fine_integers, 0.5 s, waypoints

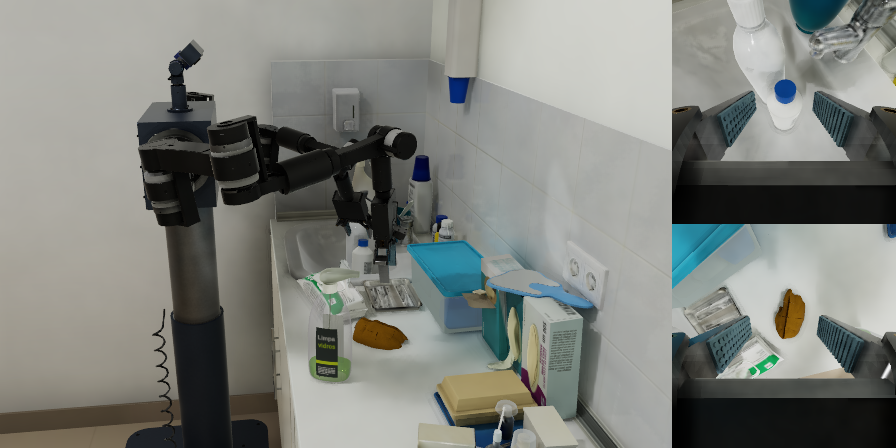R 503 -341 197, 10 8 -99, -40 -91 -12, 74. L 530 209 90, 29 52 -81, 88 -47 1, 65. Camera 172 -1770 857, 13 93 -34, 99 -14 0
50311,-34145,19750,-29711,6302,-1300,7407,52971,20892,9001,-23284,-14114,-7722,6457

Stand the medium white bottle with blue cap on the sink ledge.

50321,-34142,19750,-29710,6300,-1305,7490,54702,24138,4462,-23017,-13903,-8166,6608
